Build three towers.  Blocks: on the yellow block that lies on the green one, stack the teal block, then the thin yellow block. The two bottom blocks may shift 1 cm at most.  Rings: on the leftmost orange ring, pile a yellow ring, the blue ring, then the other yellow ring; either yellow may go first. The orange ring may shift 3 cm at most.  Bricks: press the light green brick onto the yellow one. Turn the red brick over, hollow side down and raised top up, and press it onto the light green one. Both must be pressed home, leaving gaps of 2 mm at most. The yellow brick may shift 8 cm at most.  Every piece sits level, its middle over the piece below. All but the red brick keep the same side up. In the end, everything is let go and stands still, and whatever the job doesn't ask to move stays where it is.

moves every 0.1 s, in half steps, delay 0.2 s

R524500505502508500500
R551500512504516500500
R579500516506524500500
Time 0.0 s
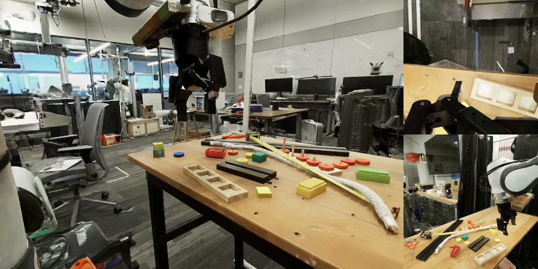C512 R496517356502596471437523574083e419415289

R599500521506528502500
R599500523504528502500
R603502525504530502494
R607502529504530502494
R609500529504530502495
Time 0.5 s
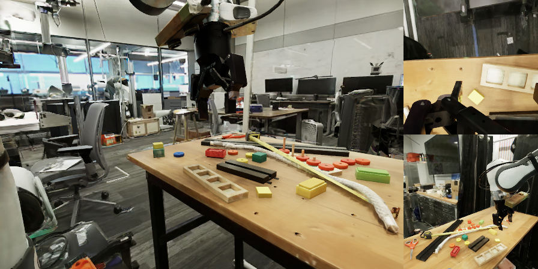C512 R508516358499597476447520582083e425413294

R613500529504532500492
R614500531504532500492
R614500531504532500494
R614502531506532500493
R614502531506532500492
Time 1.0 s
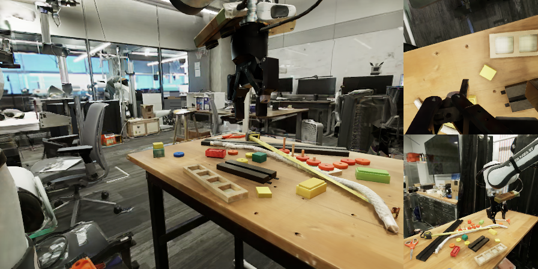C512 R525516361496598480463517591068e439413302

R612502531506532500493
R612502533508532502493
R612500535508532502493
R612500535508534502494
R610500535508534500500
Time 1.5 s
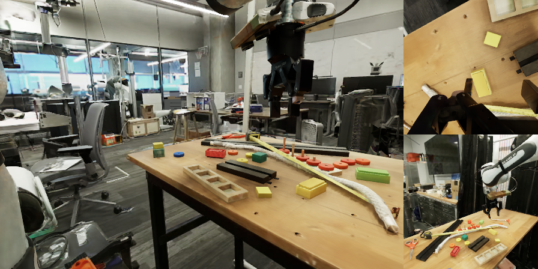C512 R544517365495599484480514597057e452415309

R610502535508534502500
R608500535508532502500
R608502533508532502500
R608502531506532502500
R606502531506532502500
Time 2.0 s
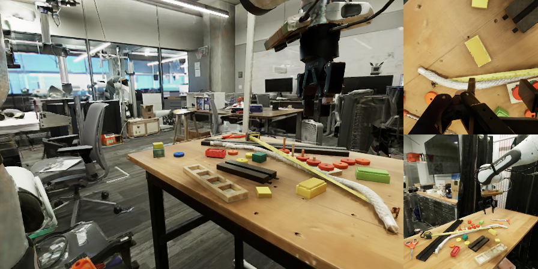C512 R562517369495599490499510600053e465420315

R603512529506532502500
R601522529506534502500
R599530527506532502500
R591546528506532502500
R585558526506532502500
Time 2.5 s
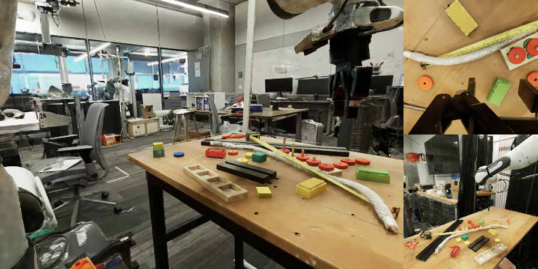C512 R580519373498600495518505598053e478427320

R579562524506530500500
R563548521504524500500
R553544520504520498500
R545536518506518498500
R539534516506518498500
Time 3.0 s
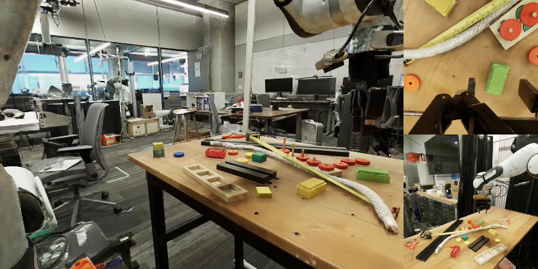C512 R592529375497600497534504594053e488436324

R533530512506516498500
R531526511504514498500
R527520511504512498500
R525518511504510500500
R523516511504510500500
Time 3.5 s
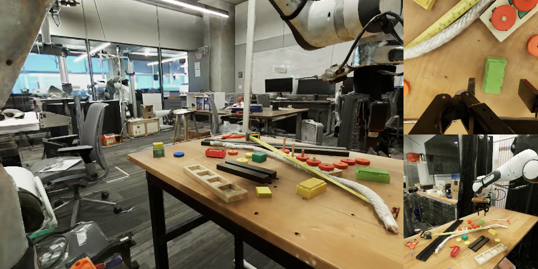C512 R597536377499600498541502591053e491441326

R523516511504510500500
R522516509504510498500
R520512509504508498500
R516506507504506500500
R514502507
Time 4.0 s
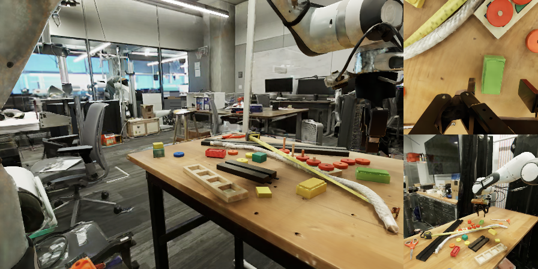C512 R598539377500600499545501589053e493443326

R514500507
R512500507
R512500507
R510500506
R506500504
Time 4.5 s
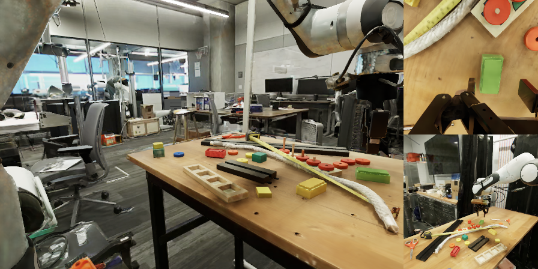C512 R599539378500600500546500589053e493443327

hold
hold
R496498498
R494498498
R494498498
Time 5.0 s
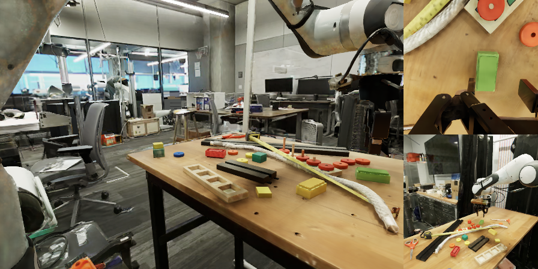C512 R601540378500600501547499588053e494445327

R496498498
R496500498
hold
hold
R500504498
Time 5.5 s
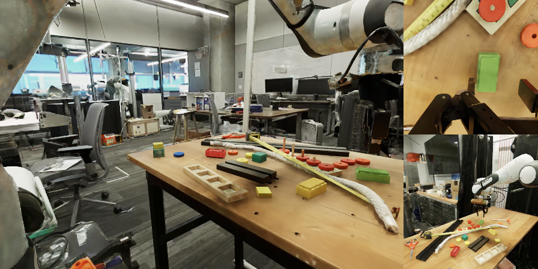C512 R601540378499600501547500588053e495445327

R502510496
R504516494498502500500
R506520494
R508524496
R510524496
R512522497500502498500
R512522499
R512522501
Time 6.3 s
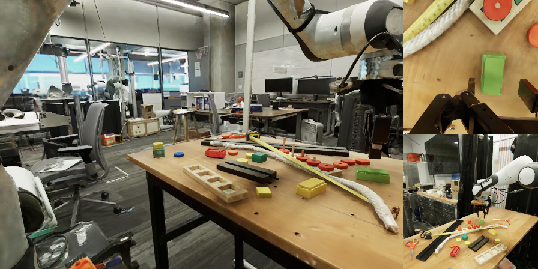C512 R601543377498600499548501588053e495446328

R512522503
R512524505
R514524505504500494500
R512526505504500494500
R510526504
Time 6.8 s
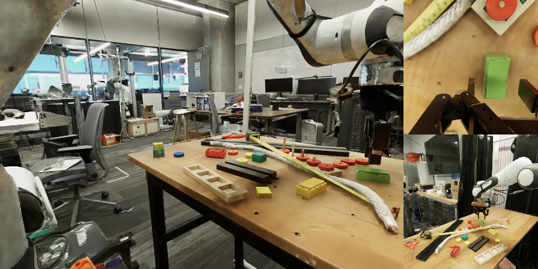C512 R600546376497600499548502587053e496447328

R508526504
R508526502
R506528502
R506528502
R504528502
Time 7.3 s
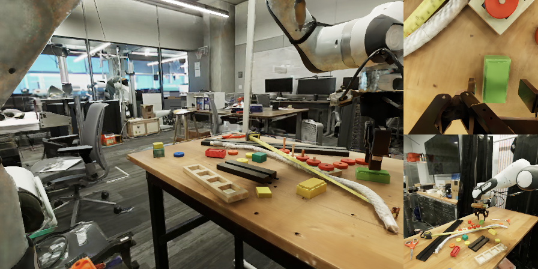C512 R601549376498600499548502587053e497449328

R504528502
R504526502
R504526502
R504520502
R504514502
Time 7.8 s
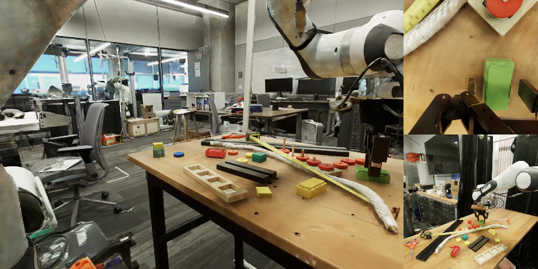C512 R601553376498600499548502587053e498450329

R504510502
R502506502
R500506500
hold
hold
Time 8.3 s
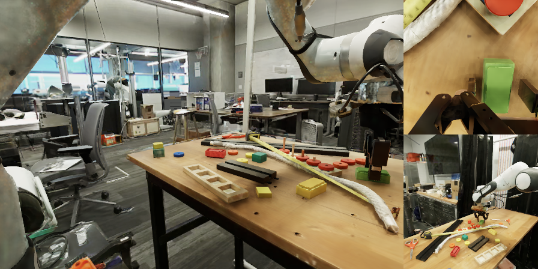C512 R602555377499600500549501587053e498451329

R496494498
R496492498
R496492498
R496494498
R496496498
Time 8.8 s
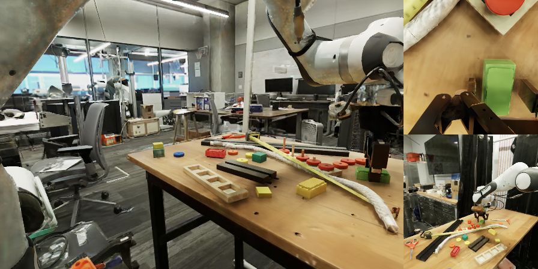C512 R602556377500600500549500587053e498451329

hold
hold
hold
hold
hold
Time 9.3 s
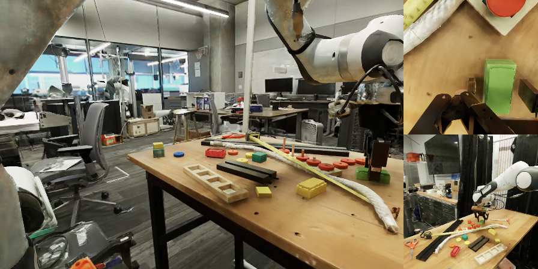C512 R602555376500600500549500587053e498450329

hold
R502500502500500502460
R502500502500500500460
R502500502500500500460
R502500502500500500460
R502500502500500500469
R502500500500500500469
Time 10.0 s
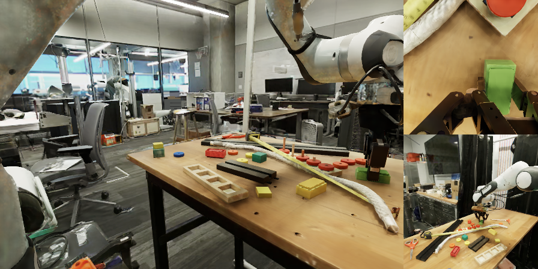C512 R601555376500600500549500587032e498450328

R502500500500500500469
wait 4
R502472502500492500490
R502442502500484500490
R492412496498468500490
R477390489498456502490
R453392478496448502490
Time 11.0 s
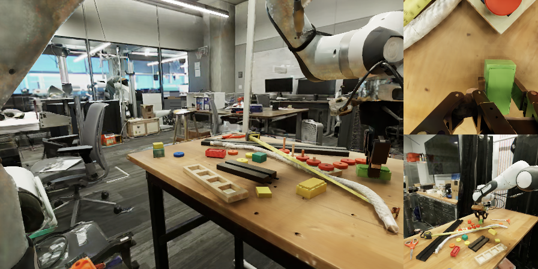C512 R602552377501600501545499589032e497448328

R432402467496444502490
R410434456494444500490
R393462447492444500490
R404482451492456500490
R404494451494456496490
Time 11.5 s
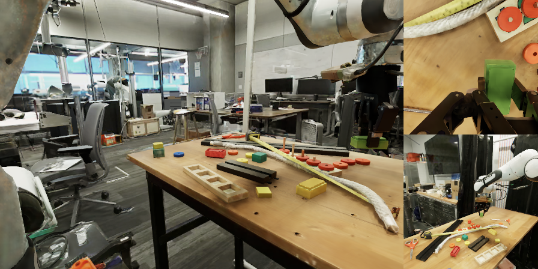C512 R596534376499600504516497599032e490438323

R404502451494456494490
R418504454494462494490
R412508452494460494490
R410510450496456494490
R422510454496460494490
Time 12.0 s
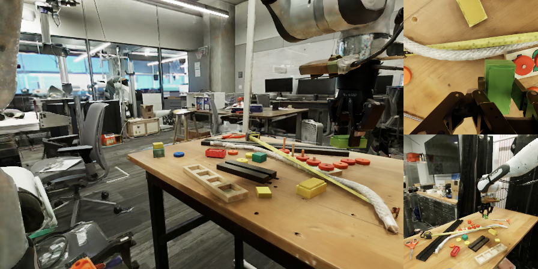C512 R580533371497600502490498599032e480428318

R422520454496460494490
R426524457498460492490
R430528459498462492490
R448522466498472494490
R459522470498476494490
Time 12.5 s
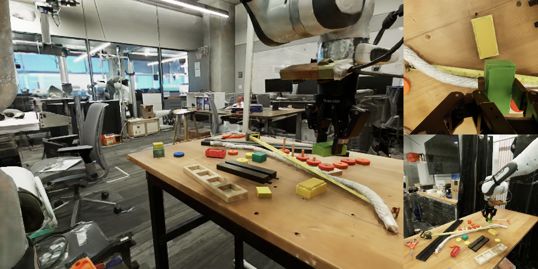C512 R567536366497600502466497594032e471422314

R469522475498478494490
R473524477498480494490
R477522481498482494490
R481518481498484494490
R483516483498486494490
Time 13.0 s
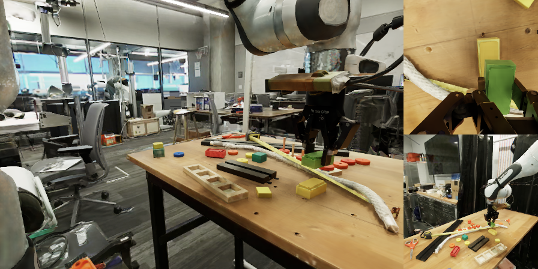C512 R560541364497600501454498589032e468420312

R485514483498486494490
R485514483498486494490
R485512483498488494490
R489506484498490494490
R491502484498494494490
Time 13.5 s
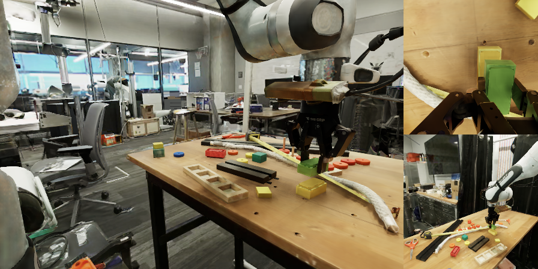C512 R558544363498600501447498585032e468420312

R495498486498494494490
R497498486498496494490
R497498488498496494490
R497498488498496494490
R495498488
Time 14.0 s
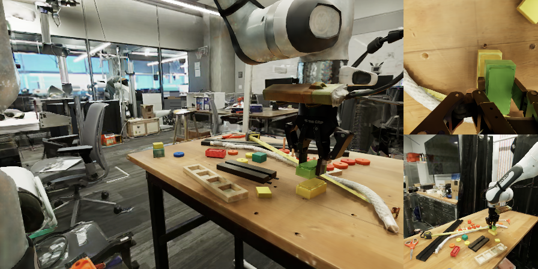C512 R557545362498600501446498584032e467420312

R498498490
R498498494
hold
hold
hold
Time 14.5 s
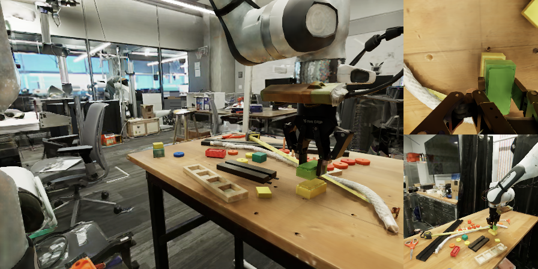C512 R556545361500600500444500583032e466419311

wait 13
R502508502
R504514502
R504520502
R504522502
R504524502
R504518502
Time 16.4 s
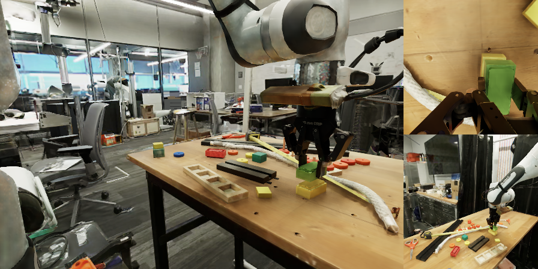C512 R556546361500600500444500583032e466419312

R504512500
R504506500
R504504500
R504502500
R504502500
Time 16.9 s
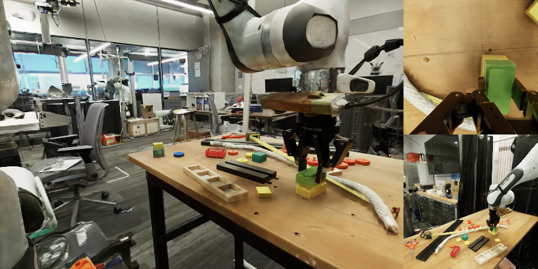C512 R557549361500600501444500583032e468420312

R502504500
R502504500
hold
R502504500
R502504500
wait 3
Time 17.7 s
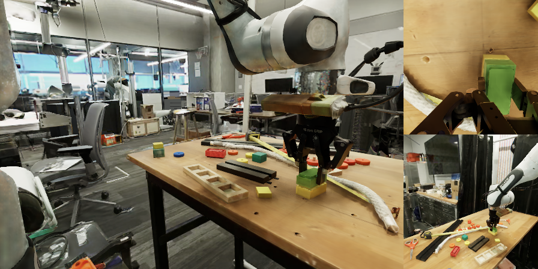C512 R557550361500600500444500583032e468420312

hold
R500510500
R500516500
R500524500
R500532500
R500540500
R498546500
R496548498
R500500500
hold
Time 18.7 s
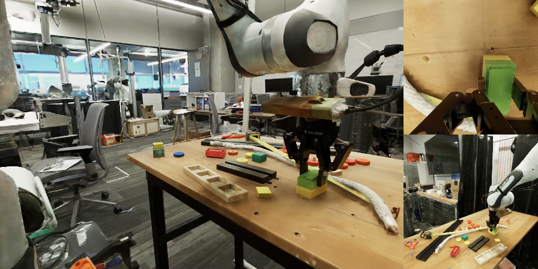C512 R558551361501600500444500583032e469421313

hold
hold
R498500500500500500518
R498500500500500500518
R498500500500500500518
R498500500500500500512
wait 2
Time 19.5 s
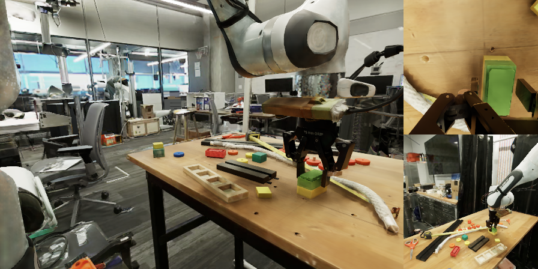C512 R558551361501600500444500583049e469421313

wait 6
R498472500
R498446500500498502500
R479426525494490508500
R456414546489482517500
R439430567485478521507
R434452577483474521507
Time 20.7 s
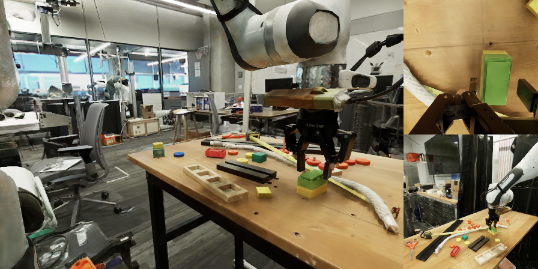C512 R558546363500600499443500582050e468420313

R436476577483476521505
R439492575483478521510
R445502575481480521510
R448508577481480519509
R450508578481480519510
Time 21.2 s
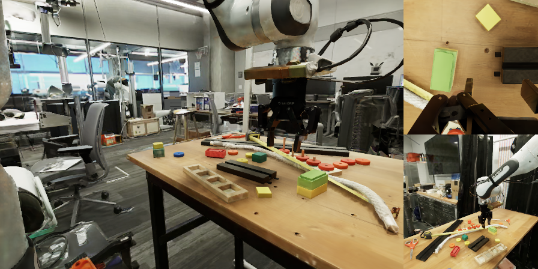C512 R545537377489599490432500573064e466420317

R450508580481480519511
R450504580479480519508
R452504582479480517505
R452502582479480517505
R452504584479480517500
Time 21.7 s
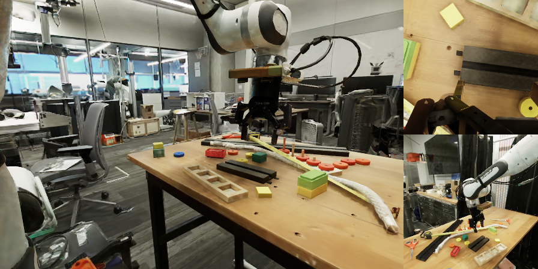C512 R534537391482596477423500563079e470425325

R452502584479480517500
R454502586479480515500
R454502586479482515500
R454506586479482515500
R454510588479482515500
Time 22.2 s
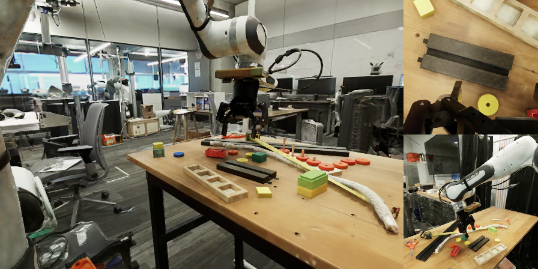C512 R523537406478590463415501552083e475434337

R458512584479482513500
R471512565484488511500
R479518555486490511500
R486522545488492509500
R490520539488492509500
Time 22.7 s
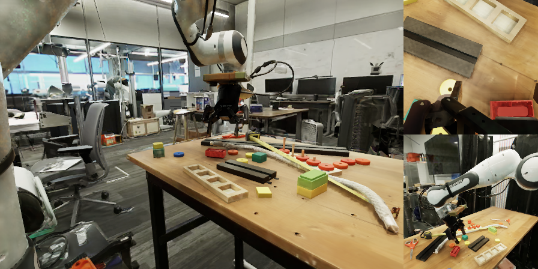C512 R513539419479584449409502542083e476447351

R492520534490492508500
R491518530492494508500
R493514526494494508500
R495510522496494508500
R497508520496494508500
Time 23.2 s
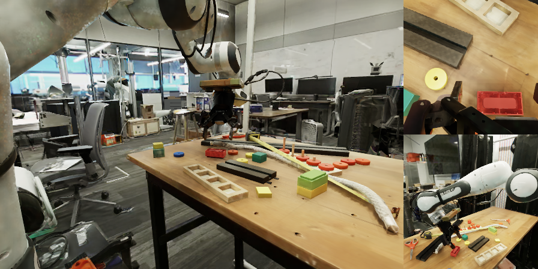C512 R510543424479580443407503538083e476458359

R497508518496494508500
R497508518496494508500
R501506514498494506500
R502504510498494506500
R506500506500496506500
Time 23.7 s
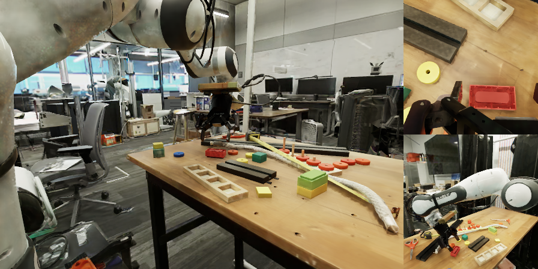C512 R508545427479578440407503536083e476465363

R506496502500496506500
R506496502500496506500
R506496500500496506500
R504498500
hold
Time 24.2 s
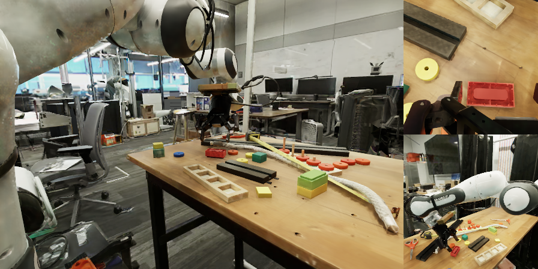C512 R508545428479577440406502535083e476468365

hold
hold
hold
hold
hold
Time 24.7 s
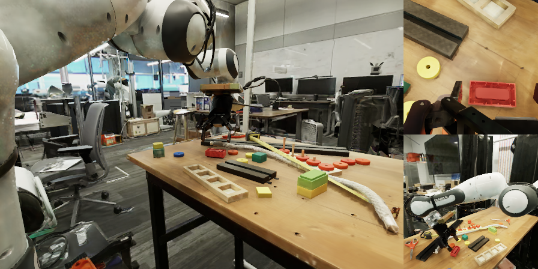C512 R509545428478577440406500534083e476470365

R500504502500502500500
R502510502500506500500
R502516504500508500500
R504520504500510500500
R502518502500510500500
R500518502500510500500
R500518500500508500500
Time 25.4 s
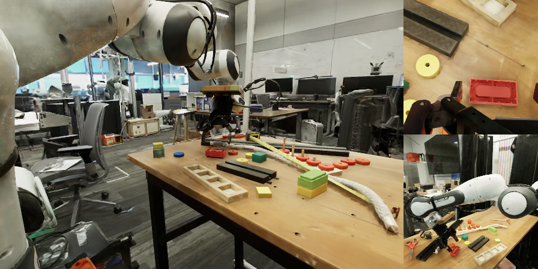C512 R509547428478577440406500535083e476471365

R498518502500508500500
R498520502502508500500
R498522502502508500500
R500524504502508498500
R500528504502508498500
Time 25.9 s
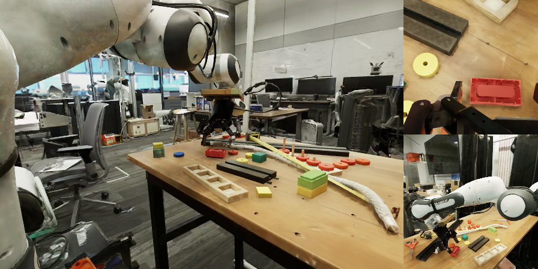C512 R509549428477576439406500535083e477473366

R500530506504506498500
R500530506504506498500
R500526506504506498500
R500520504504506498500
R502514504504506498500
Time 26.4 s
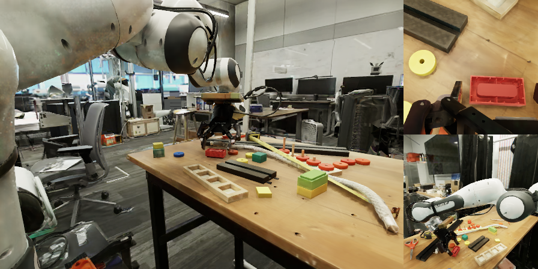C512 R509553428476576439407500536083e477475366

R502512504504506498500
R502510504504506498500
R502510504504506498500
R500508502502506498500
R498504498
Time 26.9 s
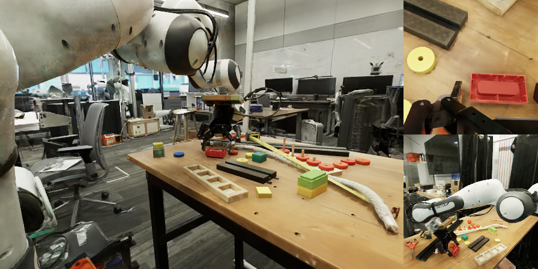C512 R509554428477576440407500536083e477475366

R494500498
R494496498
R494492498
R496490498
R498492498
